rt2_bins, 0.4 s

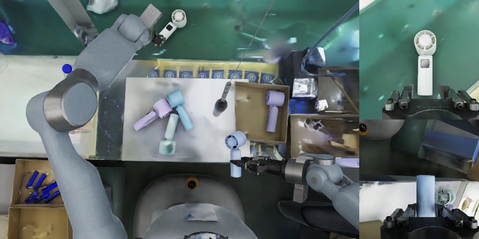R 242 -138 96, 15 77 -62, -29 63 72, 31. L 686 141 92, 35 -18 -92, -63 -77 -9, 45. Camera 208 42 1285, 14 1 -99, 3 -100 -1

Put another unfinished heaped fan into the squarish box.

0 199 93 143 49 136 107 255 128 128 129 127 128 128 141
